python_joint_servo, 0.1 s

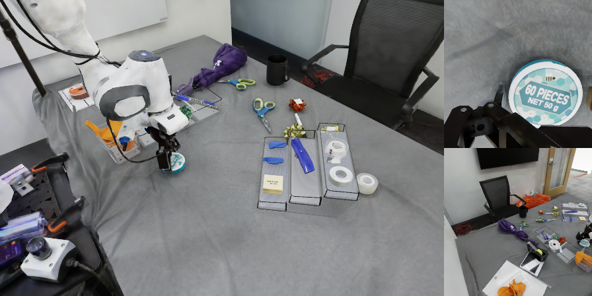R joints -25 30 8 -138 -16 167 33, 466 -104 16, 0 2 -100, 59 81 1, 88. Camera 265 -723 632, 39 62 -68, 81 -58 -6
arm.servo_j([-0.428, 0.529, 0.147, -2.400, -0.284, 2.920, 0.581])
arm.gripper.move(0.088)

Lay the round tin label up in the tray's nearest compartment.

arm.servo_j([-0.408, 0.533, 0.126, -2.392, -0.294, 2.918, 0.591])
